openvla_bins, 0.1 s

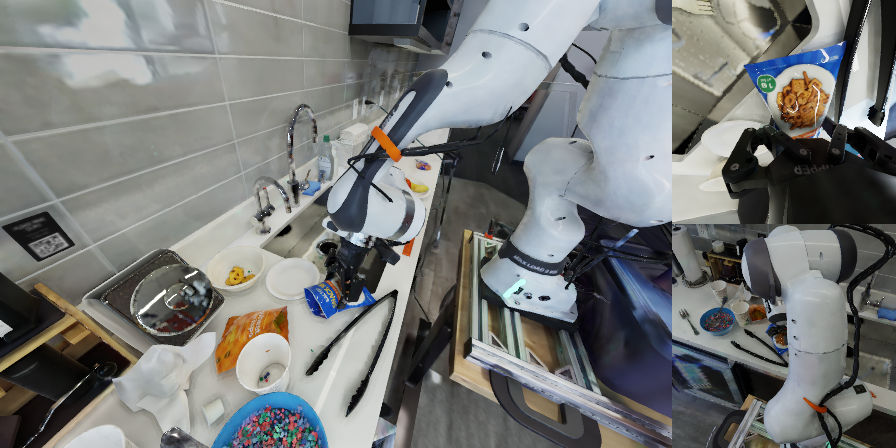R -7 186 571, -34 89 31, 42 43 -80, 83. Camera 524, 5 -79 -61

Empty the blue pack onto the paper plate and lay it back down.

131 121 122 128 128 128 238
